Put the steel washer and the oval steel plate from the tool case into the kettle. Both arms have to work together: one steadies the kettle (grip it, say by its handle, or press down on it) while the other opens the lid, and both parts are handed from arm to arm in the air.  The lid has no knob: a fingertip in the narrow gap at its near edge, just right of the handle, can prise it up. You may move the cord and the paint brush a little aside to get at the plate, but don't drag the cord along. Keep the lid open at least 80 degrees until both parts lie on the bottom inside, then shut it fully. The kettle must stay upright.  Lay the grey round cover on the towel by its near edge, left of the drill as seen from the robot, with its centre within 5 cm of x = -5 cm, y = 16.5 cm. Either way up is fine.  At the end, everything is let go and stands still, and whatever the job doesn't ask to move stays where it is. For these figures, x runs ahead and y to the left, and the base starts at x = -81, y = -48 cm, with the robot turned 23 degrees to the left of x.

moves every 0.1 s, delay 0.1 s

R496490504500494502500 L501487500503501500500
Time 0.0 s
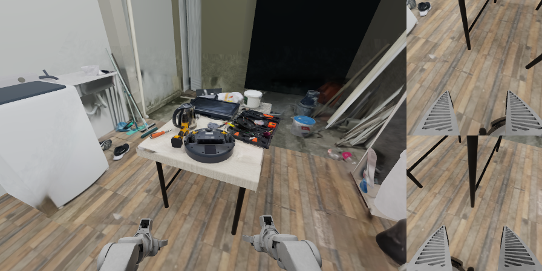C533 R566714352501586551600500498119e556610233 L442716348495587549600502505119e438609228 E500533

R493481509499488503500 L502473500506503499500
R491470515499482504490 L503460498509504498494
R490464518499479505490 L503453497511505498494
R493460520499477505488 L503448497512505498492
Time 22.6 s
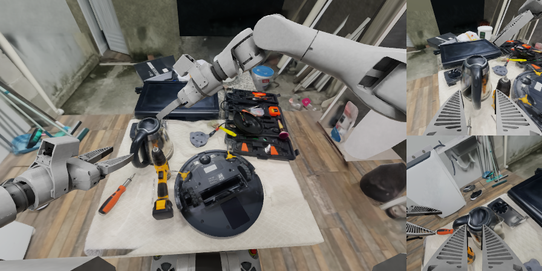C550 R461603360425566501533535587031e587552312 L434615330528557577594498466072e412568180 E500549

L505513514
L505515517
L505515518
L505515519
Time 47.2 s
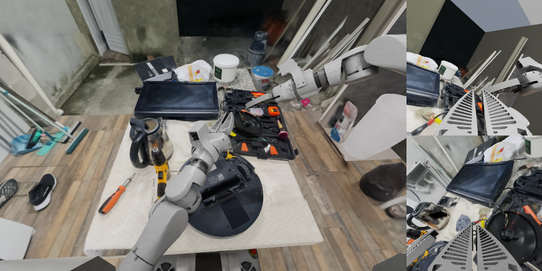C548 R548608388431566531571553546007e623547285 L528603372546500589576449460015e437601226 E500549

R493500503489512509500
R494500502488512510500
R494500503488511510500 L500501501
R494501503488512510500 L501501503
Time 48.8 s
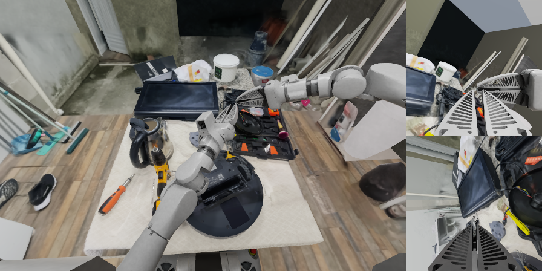C548 R538603391423549540543587476007e623554280 L534602383546499589576449460015e443603237 E500549

R501504501 L501504500
R501504501 L501504500
R501503501 L500503500
R501503501 L500502500
R500502501
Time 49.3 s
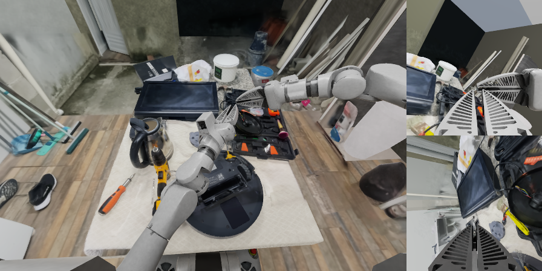C548 R538604391423550540543587475007e623554280 L534603383546499589576449460015e443603238 E500549

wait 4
L501501503
L503501506
L505500509
L505500510
L505500510
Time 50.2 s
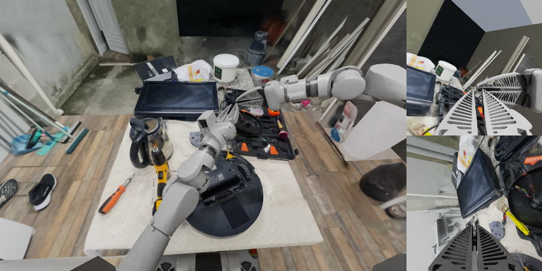C548 R538604391423550540543587475007e623555280 L535603386546500589576449460015e444603239 E500549

L505500509
L503500506
L501500503
hold
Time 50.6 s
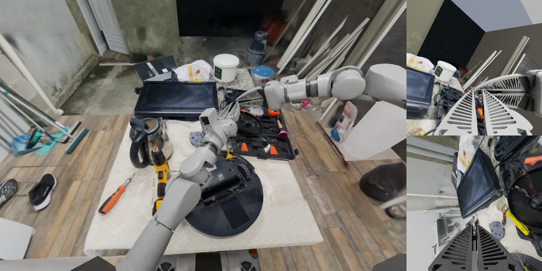C548 R538604391423550540543587475007e623555280 L536603388546500589576449460015e445603242 E500549

hold
L501501502
L501501503
L502501505
L503501507
L503501506
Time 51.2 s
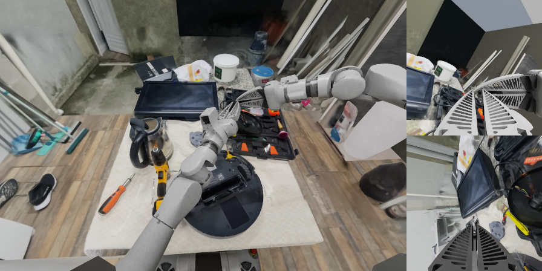C548 R538604391423550540543587475007e623555280 L537603389546500589576449460015e446603243 E500549

L502500505
L501500503500501500485
L501500502500501500485
hold
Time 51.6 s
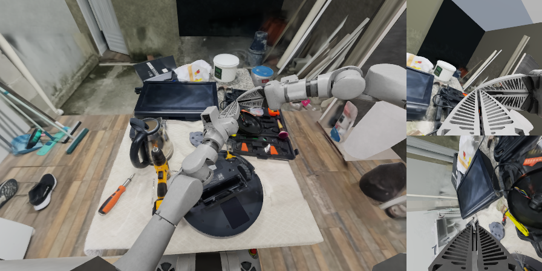C548 R538604392423550541543587475007e623555280 L538603390546500589576449460001e446603244 E500549

hold
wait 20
R500500499500499500508
R500500499500499500508
R504498501500500500509
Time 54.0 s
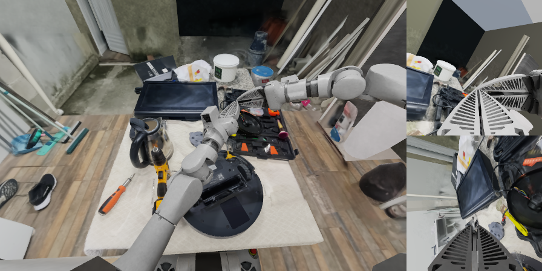C548 R539605392424550540544586475013e623554280 L538603390547500589576449460001e446603245 E500549

R507495503500500501506
R514493507501501500500 L500500500
R520491512503502498500 L499499500
R524492517507506495500 L498493499
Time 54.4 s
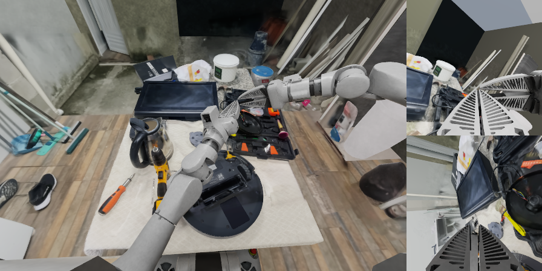C548 R542603392424551541544586476018e624553279 L538602390547500588576449460001e446603245 E500549

R526491520511509494500 L497488499
R526495521514512491500 L494485500499502503500
R526498521516513489500e515495466 L491484500498504506500
R526498521518514488500e512496467 L486484502498507511500
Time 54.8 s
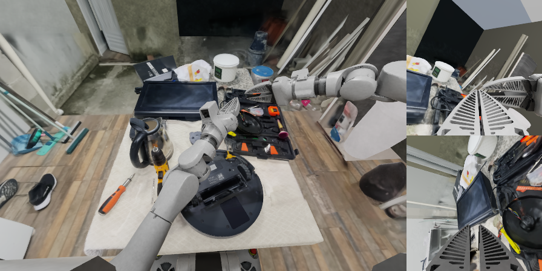C548 R551599401437548560552584487018e628551271 L536597390549503587576451458001e442603246 E500549

R525506516517515488500 L483485503497509514500
R523503516516514489500 L479487505496511517500
R522497518516513489500 L479488505496512518500
R519497516514511491500 L479488506497513519500
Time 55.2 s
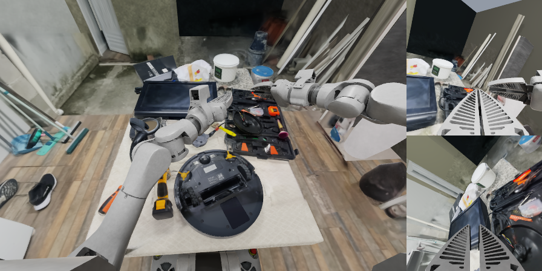C548 R560599408457540581564577495018e631551262 L529593391559519578579464450001e431599257 E500549

R515500512512510493500 L479488506497513519500
R509501507506506497500 L477487507497513519500
R503501503 L477486507497513518500
R503499502e498508498 L475487509496512519500
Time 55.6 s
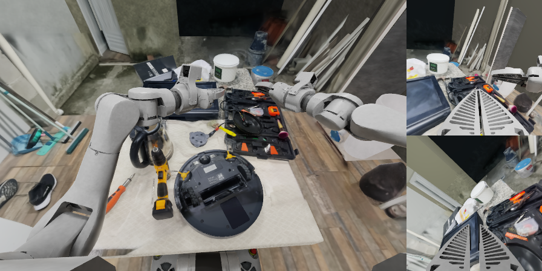C548 R563599411466535588568573497018e630554260 L521590392566539564574480436001e419587277 E500549

R503499502e498509497 L474488510496512519500
R503510498 L473487510497512518500e461424550
R502507499 L469486512497510518500e459412541
R503498502 L458486513496505518500
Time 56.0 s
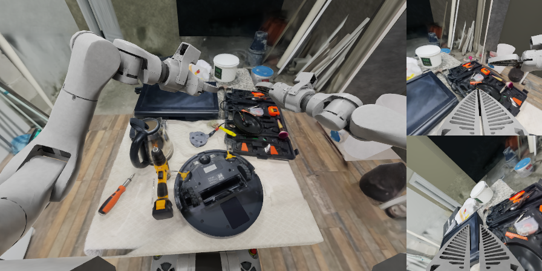C548 R563600411466535588568574497018e630555259 L515590391564560547564491424001e408562295 E500549

R503499502 L455483511496502517500
R502499502 L451489502493498516500
L447489498492494515500
Re497508498 L444489496492492514500
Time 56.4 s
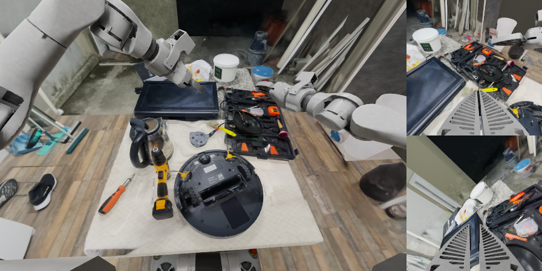C548 R563599411467534588568573497018e630556259 L500591387550579536564494423001e400531302 E500549

Re497509498 L444488495492491514500
R499511496 L446489493492491514500
L448487494493491513500
R501498501 L452488494493492512500
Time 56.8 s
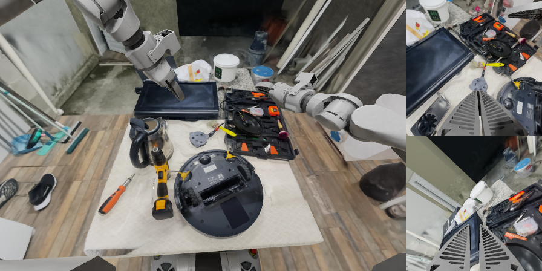C548 R563600411467535588568573497018e629557259 L479593379530592525573495432001e401505302 E500549

R501498501 L454490493492492512500e520442496
R500498501e497509498 L462494493493494511500e523451499
Re496511497 L469494498495495509500
R499509497 L476504498495496507500
